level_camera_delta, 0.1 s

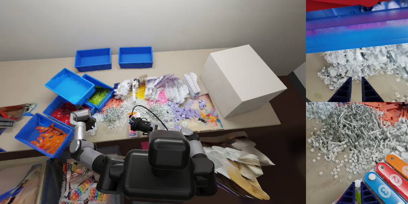R -175 1222 466, -74 53 42, 50 1 87, 9. L -488 1246 420, -6 100 5, 52 -1 85, 16. Camera 1284, 2 88 48, 100 -2 0

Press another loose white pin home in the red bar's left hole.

R501503501500500500491 L499504499500500500501
